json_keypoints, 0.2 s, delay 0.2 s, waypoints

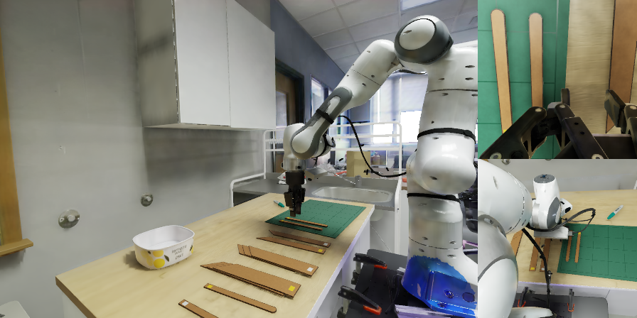R 417 -54 77, -1 3 -100, 5 100 3, 39. Camera 49 797 362, 60 -80 -7, -80 -60 -4
{"arm": {"points": [418.0, -56.8, 197.2, 415.4, -83.1, 76.5, 418.3, -24.3, 78.0]}}

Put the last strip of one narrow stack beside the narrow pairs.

{"arm": {"points": [404.8, 53.1, 195.9, 403.0, 23.6, 75.9, 406.9, 82.5, 75.9]}}
